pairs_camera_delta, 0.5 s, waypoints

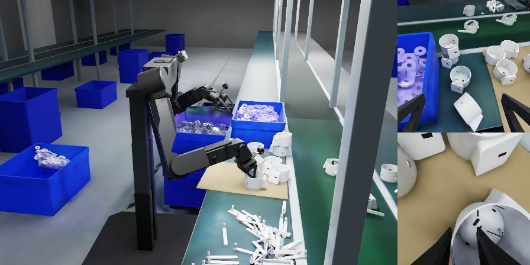R 245 200 1724, 39 82 42, 40 26 -88, 32. L 170 -131 2003, 81 58 -9, -34 33 -88, 99. Base. Camera 825, 0 -94 -34

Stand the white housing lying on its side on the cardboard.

R: position x=-13 y=-32 z=+1 grip=+1 | L: position x=+0 y=+0 z=+0 grip=+1 | base forward=+0 left=+0 turn_left=+0.0
